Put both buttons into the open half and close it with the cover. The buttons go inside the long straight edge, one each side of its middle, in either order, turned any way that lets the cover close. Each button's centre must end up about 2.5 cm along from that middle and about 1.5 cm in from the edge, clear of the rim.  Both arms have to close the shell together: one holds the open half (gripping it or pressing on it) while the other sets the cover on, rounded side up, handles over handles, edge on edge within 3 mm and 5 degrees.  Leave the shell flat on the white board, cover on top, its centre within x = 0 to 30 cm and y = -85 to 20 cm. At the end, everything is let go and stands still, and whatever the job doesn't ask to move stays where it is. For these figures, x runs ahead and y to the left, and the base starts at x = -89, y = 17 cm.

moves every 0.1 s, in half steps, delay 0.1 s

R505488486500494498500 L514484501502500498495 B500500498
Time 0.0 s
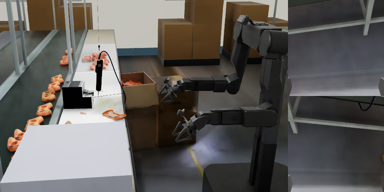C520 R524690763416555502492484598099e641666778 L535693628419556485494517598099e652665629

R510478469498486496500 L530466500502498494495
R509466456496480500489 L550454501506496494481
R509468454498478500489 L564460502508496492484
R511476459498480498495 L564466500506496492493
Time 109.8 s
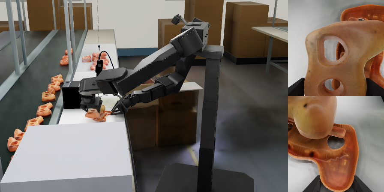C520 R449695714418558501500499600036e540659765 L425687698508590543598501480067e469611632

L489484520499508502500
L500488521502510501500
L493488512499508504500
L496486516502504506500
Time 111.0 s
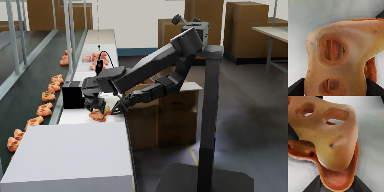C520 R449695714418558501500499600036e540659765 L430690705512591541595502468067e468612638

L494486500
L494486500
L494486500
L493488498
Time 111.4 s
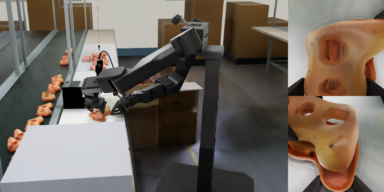C520 R449695714418558501500499600036e540659765 L430690704512590541595502468067e468612638

L492490502
L495492504
L496496501
L498496501
L498498501
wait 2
L502502499
L509504502
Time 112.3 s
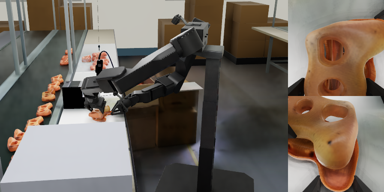C520 R449695714418558501500499600036e540659765 L430689704511590542595502469067e468612637

L513506502
L517510501
L521516500
L523516500
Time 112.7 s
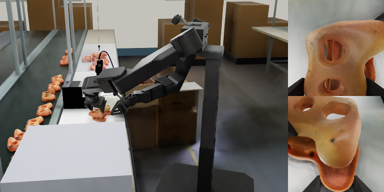C520 R449695714418558501500499600036e540659765 L430689705510590542595504469067e468612636

L515512502
L511508501
L508508500
L508508500
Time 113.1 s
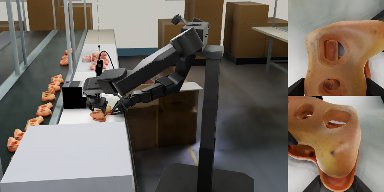C520 R449695714418558501500499600036e540659765 L432689705510590542595504469067e469613635

L508508498
L508508498
L506506498
L502504501
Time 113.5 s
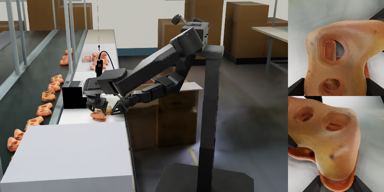C520 R449695714418558501500499600036e540659765 L433690705511590542595503469067e469613635

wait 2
L502504499
L506506500
L508508500
L508506500
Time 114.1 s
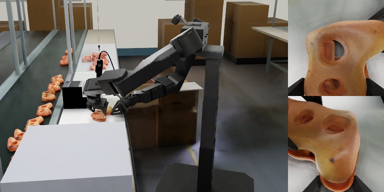C520 R449695714418558501500499600036e540659765 L433691705511590542595503469067e469614634

L506504498
L503502497
L506504498
L506506498
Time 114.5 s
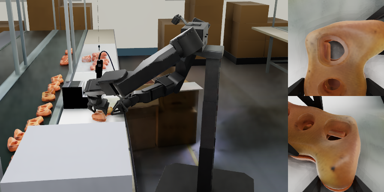C520 R449695714418558501500499600036e540659765 L434691705511590542595503469067e470615634

L508508498
L507508496
L509508495
L509510495
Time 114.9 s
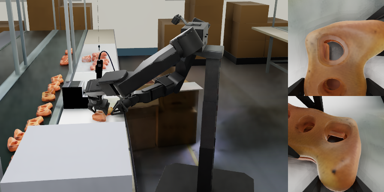C520 R449695714418558501500499600036e540659765 L435692705510590543595504469067e470615633

L509510495
L507510496
L507510496
L507510496
L507510496
L507508496
L506508498
L506508498
L506506498
L506508498
L506510498
L506512498
L506512498
L506514498
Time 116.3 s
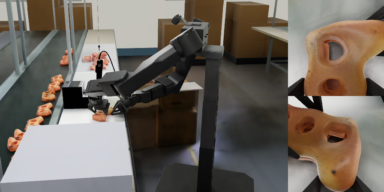C520 R449695714418558501500499600036e540659765 L435692705510590543595504470067e470615633

L505514496
R500502500500500500514 L505514494498500499525
R500502500500500500509 L505514494498500499525
L499508496498500501516
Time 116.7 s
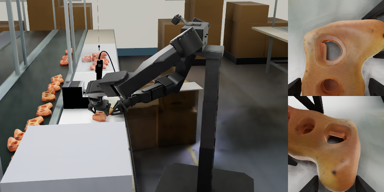C520 R449695714418558501500499600046e540659765 L437695704512589543595502470089e471616633

L487494500
L488490501
L492494500
L492494502
R506496498 L490480503
R514492498 L490466503
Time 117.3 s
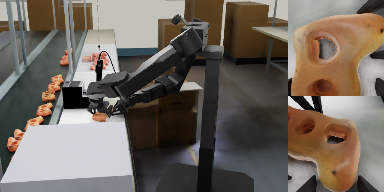C520 R449695714418558501501499600045e540659765 L436695704511590542595502470091e471616632

R523486500500498500515 L492452507
R532486497498498501515 L493448504
R540492503500498500509 L490440495
R541498505 L491438492
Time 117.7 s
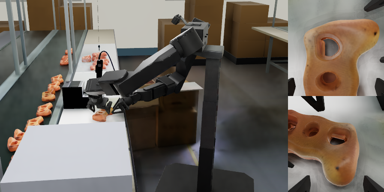C520 R452691713418558501501500600059e541659766 L435687703512591541595501469091e470613631

R534496502 L494446495
R527494500 L500458494
R523496501 L505464494
R520500504 L504470493
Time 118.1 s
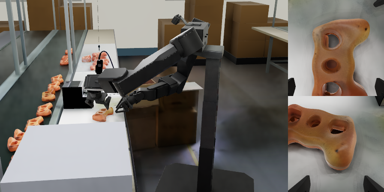C520 R456689713418557501501500600059e544660768 L435681701511591541595502469091e470611627

R518502505 L500472494
R520504503 L501474498
R520502503 L501474498
R518504503 L501474498
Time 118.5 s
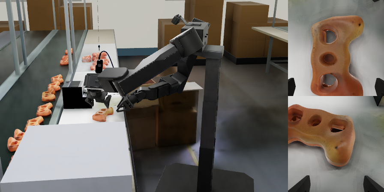C520 R458688713418557501501500600059e544660768 L435678698511591541595502469091e471609624

R518504503 L501474498
R516504506 L500478500
R514506504 L499484502
R510508505 L500488506
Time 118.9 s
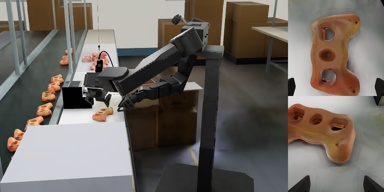C520 R459688713418557501501500600059e545661769 L436676697511591541595502469091e471608622

R510508505 L500488506
R510508505 L500488506
R510508505 L500488506
R507506504 L499490504
R504504501 L498494501
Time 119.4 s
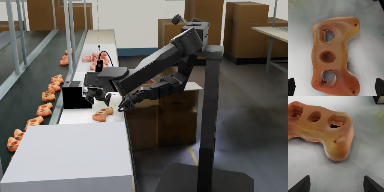C520 R460688714418558501500499600059e546661769 L436675698511590542595503469091e471608622

hold
hold
hold
hold
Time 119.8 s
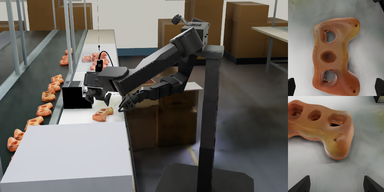C520 R460688714418558501500499600059e546661770 L435674698511590542595503469091e471608622

hold
hold
hold
hold
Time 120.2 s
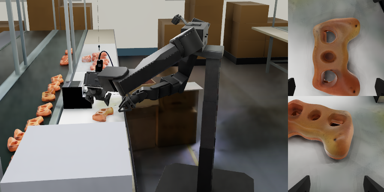C520 R460688714418558501500499600059e546661770 L435674698511590543595503469091e471608622

hold
hold
hold
hold
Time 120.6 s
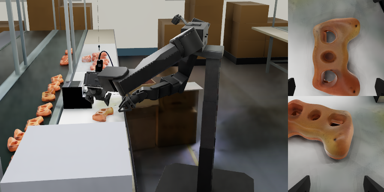C520 R460688714418558501500499600059e546661770 L435674698511590543595503469091e471608621

hold
hold
hold
hold
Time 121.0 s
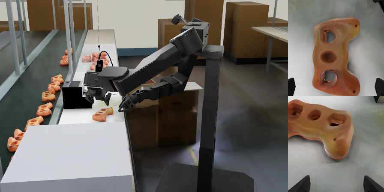C520 R460688714418558501500499600059e546661770 L435674698511590543595503469091e471608621

done
